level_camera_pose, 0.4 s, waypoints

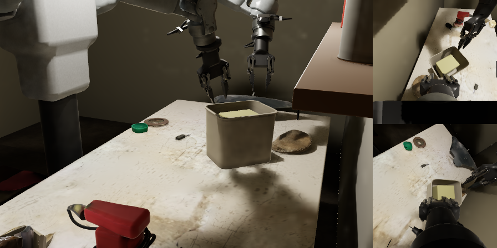R 99 287 1066, 22 93 30, 88 -32 34, 42. L 245 288 1184, -6 88 -46, -99 2 16, 41. Camera 505, 0 33 94, 100 0 0
R525572517522593530588468534042 L561572546494588454401502516041

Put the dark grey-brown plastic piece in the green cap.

L528577562478587457411500546042
